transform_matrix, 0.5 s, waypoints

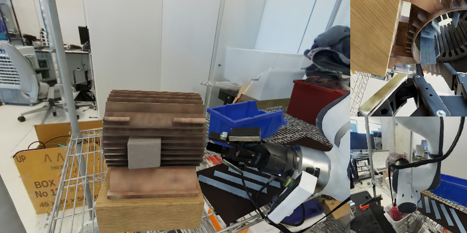R 576 229 145, 57 82 5, -26 12 96, 36. Camera 267 423 365, 87 -27 -42, -26 -96 7
matrix: -0.782 -0.258 0.567 0.576 0.556 0.123 0.822 0.229 -0.282 0.958 0.047 0.145; gripper: 0.036

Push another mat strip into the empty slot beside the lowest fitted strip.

matrix: -0.800 -0.240 0.551 0.579 0.540 0.114 0.834 0.237 -0.263 0.964 0.038 0.146; gripper: 0.015
